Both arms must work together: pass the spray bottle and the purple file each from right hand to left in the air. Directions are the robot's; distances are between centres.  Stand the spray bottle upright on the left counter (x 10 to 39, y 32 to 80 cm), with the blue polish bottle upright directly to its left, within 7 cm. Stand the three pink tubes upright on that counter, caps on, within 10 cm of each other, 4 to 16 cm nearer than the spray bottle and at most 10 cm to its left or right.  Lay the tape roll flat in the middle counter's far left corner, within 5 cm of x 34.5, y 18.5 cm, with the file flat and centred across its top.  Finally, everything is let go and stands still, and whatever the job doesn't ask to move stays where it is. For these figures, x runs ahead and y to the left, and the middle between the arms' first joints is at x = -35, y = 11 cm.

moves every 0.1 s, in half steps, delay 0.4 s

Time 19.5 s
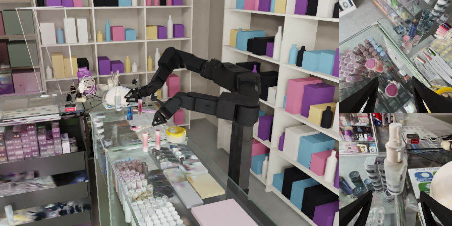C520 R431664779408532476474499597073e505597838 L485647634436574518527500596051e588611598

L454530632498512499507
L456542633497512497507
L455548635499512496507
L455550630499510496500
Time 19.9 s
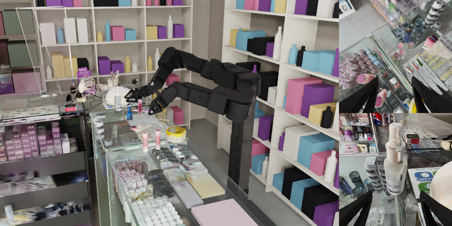C520 R431664779408532476474499597073e505597838 L479639648435573520528499596051e578608602

L453554625499508496505
L450554620499506496500
L451554618498506495500
L449554618498506495500
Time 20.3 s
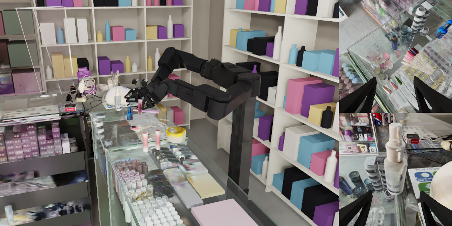C520 R431664779408532476474499597073e505597838 L469642674436573524535500594057e558610612

L449552618499504496500
L448552615499502496500
L453550600
L458546587497500497500
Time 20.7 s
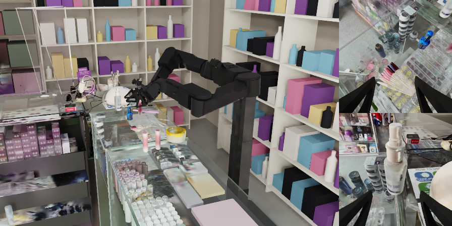C520 R431664779408532476474499597073e505597838 L460648699437573527540500592060e539612628

L466540558
L473538539
L486530514
L494526500
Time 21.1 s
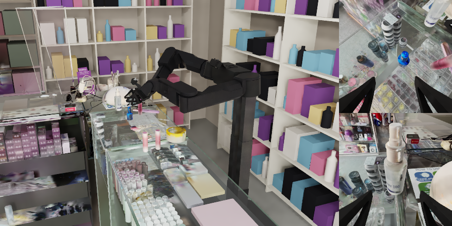C520 R431664779408532476474499597073e505597838 L451653723439573530544500590060e526615647

L499524497
L498524495
L499522496
L498524495
